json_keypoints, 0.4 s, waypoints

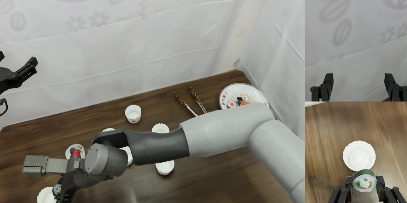R 385 248 99, 21 60 -78, 95 -32 0, 33. L 574 211 416, 82 -56 -14, -56 -83 0, 72. Camera 123 74 801, 52 -20 -83, -36 -93 0
{"right": {"points": [359.7, 176.1, 192.3, 359.4, 256.2, 99.0, 409.7, 239.0, 99.2]}, "left": {"points": [475.9, 278.4, 432.7, 548.1, 173.3, 416.2, 600.1, 249.7, 415.9]}}

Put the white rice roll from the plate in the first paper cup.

{"right": {"points": [356.8, 183.0, 192.8, 362.3, 261.5, 99.9, 401.4, 248.2, 100.1]}}
